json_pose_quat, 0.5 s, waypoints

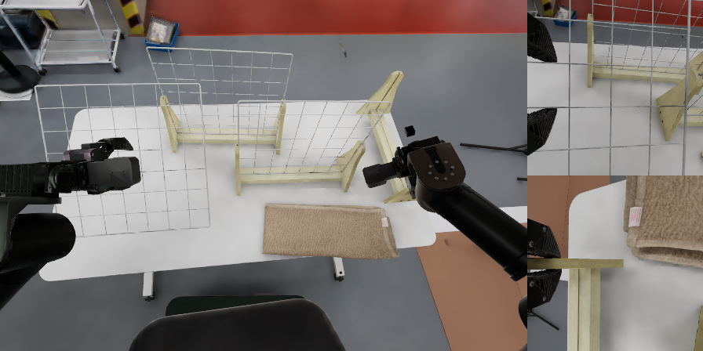R 463 -513 123, 5 -44 -90, 99 10 0, 12. L 473 257 254, 57 -20 -79, -82 -7 -57, 53. Camera 135 -5 866, 44 -8 -89, -3 -100 7
{"right": {"position": [0.463, -0.513, 0.123], "rotation": [0.168, 0.653, 0.723, -0.151], "gripper": 0.012}, "left": {"position": [0.473, 0.257, 0.254], "rotation": [0.140, -0.671, 0.669, -0.288], "gripper": 0.053}}

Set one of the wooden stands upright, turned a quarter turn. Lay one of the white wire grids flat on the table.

{"right": {"position": [0.500, -0.509, 0.108], "rotation": [0.167, 0.651, 0.725, -0.151], "gripper": 0.000}, "left": {"position": [0.469, 0.257, 0.241], "rotation": [0.136, -0.672, 0.670, -0.285], "gripper": 0.030}}
